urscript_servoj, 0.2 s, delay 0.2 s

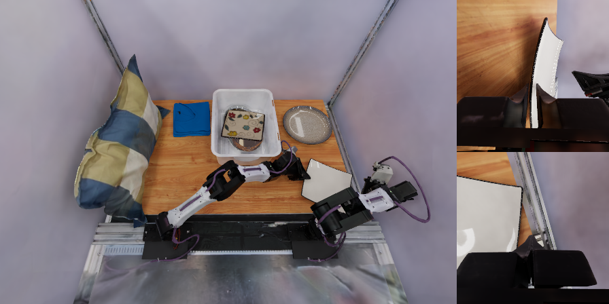R joints -71 68 38 -27 -32 -46, 151 -541 89, 65 -27 -71, -28 -95 10, 0. L joints -63 152 114 12 13 -69, 252 -334 24, 19 -88 -44, -14 -46 87, 11. Camera -168 54 963, 51 -1 -86, 0 -100 1
servoj([-1.2319, 1.1796, 0.6658, -0.4635, -0.5653, -0.8107]) # right
rq_move(255) # right
servoj([-1.0952, 2.6553, 1.9852, 0.2047, 0.2330, -1.2120]) # left
rq_move(223) # left

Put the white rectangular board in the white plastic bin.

servoj([-1.2347, 1.1573, 0.7508, -0.5719, -0.5884, -0.8261]) # right
servoj([-1.1044, 2.6092, 1.9791, 0.2159, 0.2223, -1.2107]) # left
rq_move(255) # left
